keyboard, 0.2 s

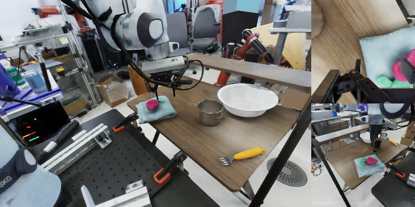R -4 318 550, 3 100 1, -100 3 -3, 65. Camera 420, -8 53 84, 99 15 0

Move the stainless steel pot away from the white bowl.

> d25 r6 s14 q1 x10
